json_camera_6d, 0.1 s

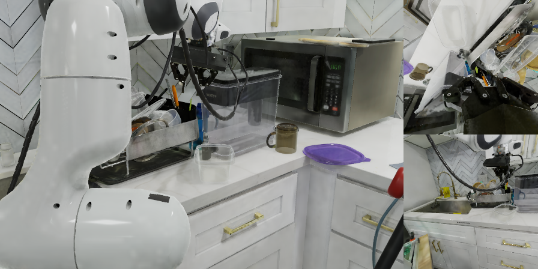R -31 -131 1209, -14 73 67, -98 -19 0, 40. Camera 474, 0 -95 -30
{"arm": {"position": [-0.031, -0.131, 1.209], "rotation": [-0.126, 0.659, -0.741, -0.982, -0.190, -0.003], "gripper": 0.040}}

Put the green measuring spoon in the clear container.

{"arm": {"position": [-0.027, -0.138, 1.215], "rotation": [-0.120, 0.674, -0.729, -0.982, -0.188, -0.013], "gripper": 0.040}}
